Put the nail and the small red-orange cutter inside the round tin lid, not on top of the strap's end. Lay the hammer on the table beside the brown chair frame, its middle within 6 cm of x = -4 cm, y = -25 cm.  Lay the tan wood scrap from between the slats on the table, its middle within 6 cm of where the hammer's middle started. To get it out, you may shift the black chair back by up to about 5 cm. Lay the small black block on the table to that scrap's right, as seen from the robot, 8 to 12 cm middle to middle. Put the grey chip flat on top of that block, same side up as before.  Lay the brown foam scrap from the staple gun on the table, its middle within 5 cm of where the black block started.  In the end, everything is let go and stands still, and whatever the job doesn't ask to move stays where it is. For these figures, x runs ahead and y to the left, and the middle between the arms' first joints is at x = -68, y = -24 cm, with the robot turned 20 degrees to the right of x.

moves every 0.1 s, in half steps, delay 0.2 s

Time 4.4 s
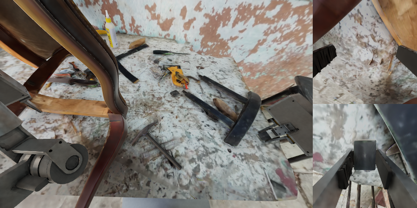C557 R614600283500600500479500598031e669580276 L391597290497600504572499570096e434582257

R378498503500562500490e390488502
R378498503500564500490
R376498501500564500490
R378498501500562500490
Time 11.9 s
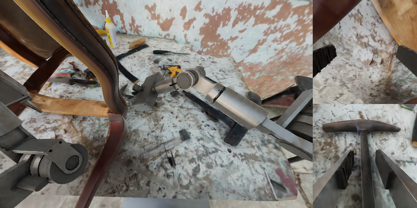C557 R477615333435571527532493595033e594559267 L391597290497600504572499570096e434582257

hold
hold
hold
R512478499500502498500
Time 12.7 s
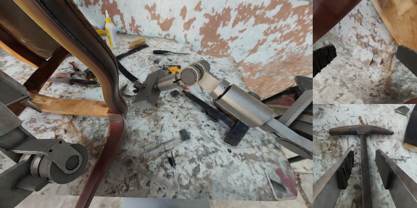C557 R481608333437573527533493594043e597561270 L391597290497600504572499570096e434582257

R599460558491514487500e530486530
R603478558491514487500e529494522
R607494556489514487500
R607498558491514487500
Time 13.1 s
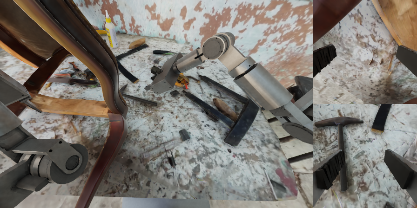C557 R502599343447580527541497591061e606558278 L391597290497600504572499570096e434582257

R609498560489516485500
R609494560489516485500
R609492558489514485500e509476517
R587492547491512489500e488480501
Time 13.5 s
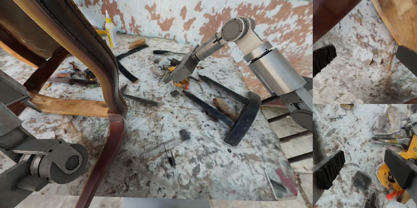C557 R528598357461589524552499586061e612554284 L391597290497600504572499570096e434582257

R566492534492510494500
R533510522496506496500
R507526512
R502516502
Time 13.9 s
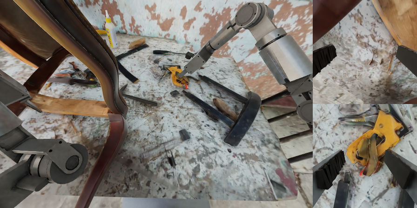C557 R543598365469592522557500582061e612550286 L391597290497600504572499570096e434582257

R502504500
hold
hold
hold
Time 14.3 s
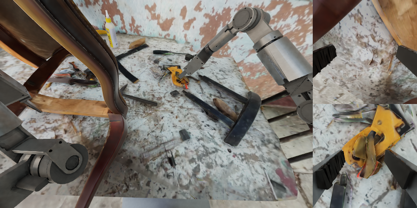C557 R544601366469592522558500581061e612550285 L391597290497600504572499570096e434582257

R498512504
R496524508
R496528506
R496528504
R494528502e486494495
R494528502e486494493
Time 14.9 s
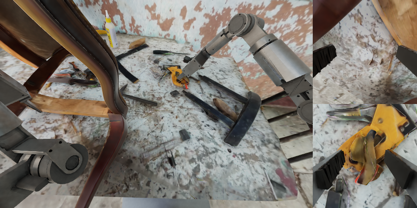C557 R543605367469592522558500581061e611550285 L391597290497600504572499570096e434582257

R494516498498498500495
R500504498498498500495
R500500502500500500493
R500500500500500500493
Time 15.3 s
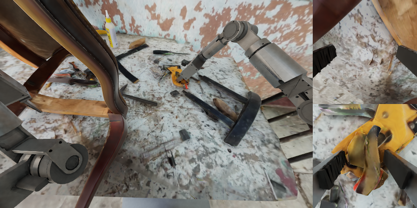C557 R542610367469593521557500582057e610549285 L391597290497600504572499570096e434582257

R500500500500500500493
R500500500500500500493
R500500500500500500493
R500500500500500500493
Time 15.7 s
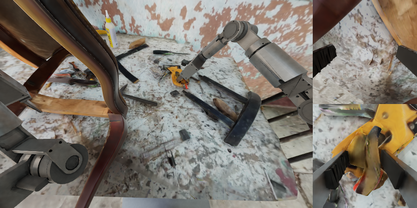C557 R542610368469593521557500582047e610549285 L391597290497600504572499570096e434582257

R500500500500500500493
R500500500500500500493
R500500500500500500493
R500500500500500500495
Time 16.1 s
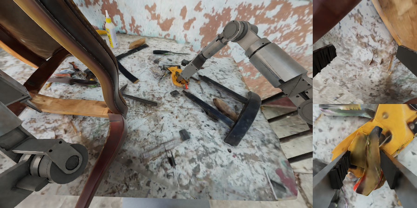C557 R542610368469593521557500582041e610549285 L391597290497600504572499570096e434582257

R500474500500500500507
R502448500
R515424483504502496500
R530412466507504490500
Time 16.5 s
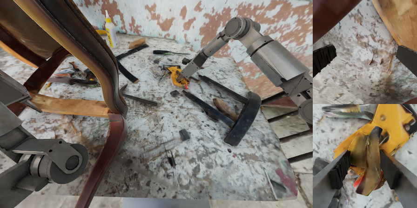C557 R543606368469593522557500582041e609549284 L391597290497600504572499570096e434582257

R553430447507504486500
R572446432507504484500
R581470423505504488500
R583490419500502494500
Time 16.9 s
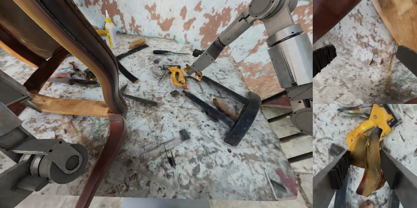C557 R552589358478594526559492580042e608556280 L391597290497600504572499570096e434582257

R587500417498502496500
R587502419496502498500
R587504419
R585504419496500498500
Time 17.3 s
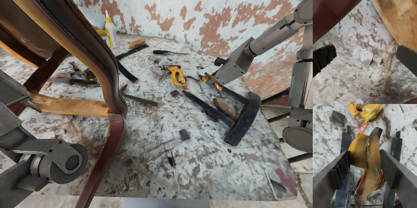C557 R571586339483595526560489579042e615570274 L391597290497600504572499570096e434582257

R589502415494500496500e541542478
R589502415
R585502417496500498500
R587502419
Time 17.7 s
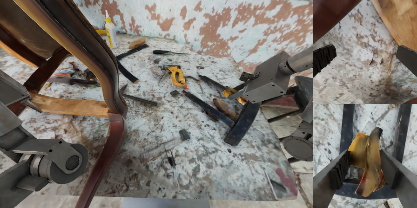C557 R590586320485596523560491580042e625580269 L391597290497600504572499570096e434582257

R587502419496502498500
R587506417494502496500
R583526423488500491500e647508521
R586546425483500487500
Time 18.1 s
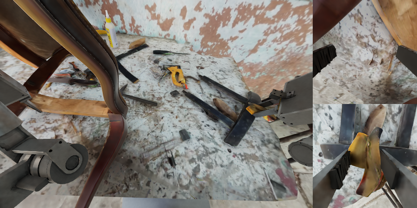C557 R609587301487597519560493580042e638587266 L391597290497600504572499570096e434582257

R584564433479502483500
R567574444477502481500
R536576464483500489500e575522458
R515574485492500496500e574514462
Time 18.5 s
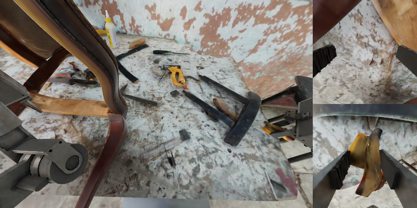C557 R626597286496600506560498580042e663590265 L391597290497600504572499570096e434582257

R510554493
R504536496
R502518498500500500521
R502506498500500500521e524492505
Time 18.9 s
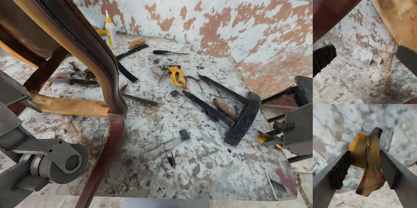C557 R629611283500600500560500580042e675593258 L391597290497600504572499570096e434582257

R500500500500500500506e520490509
hold
hold
hold
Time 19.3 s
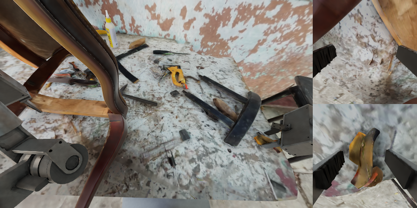C557 R629612282500600500560500580062e678593257 L391597290497600504572499570096e434582257

hold
hold
R498474500500498500500 L523498515510512499460
R496448500502496500500 L544494531518526497460
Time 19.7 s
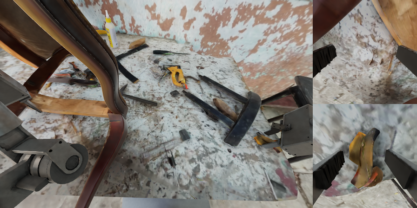C557 R629612282500600500560500580062e677593258 L391597290497600504572499570096e435582257

R476448507508478504460 L573490550528542496485
R459454510512462507460e491466550 L594488568536554494500e570494472
R441462511516448507477e495460554 L589492585536556500500e556500469
R429466512518436507488 L576496601536554508500
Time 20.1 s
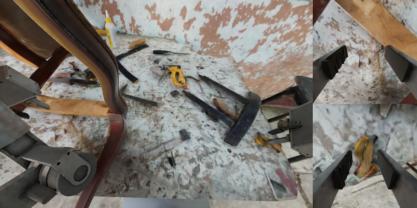C557 R625603283498600503549498587032e673589264 L403595299503598522587487548059e441582254

R405474513514438505495 L548504611527548518500
R385480517512442503500 L523508620521540525500
R379488515508452500500e423468542 L511514621517534525500
R377496515506464498500 L505522620513530523500e447508519
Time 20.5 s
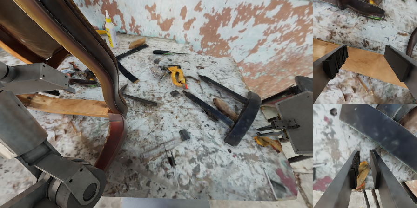C557 R607597285490599511506489599016e666582274 L417594323507590542599489508058e446583250

R379498515506468496500 L504528612505522512500e444494535
R375498515504466496500 L502534612500518506500
R377498515504466496500 L499522582498512502500
R379498515504468494500e396476496 L499514552498506500500
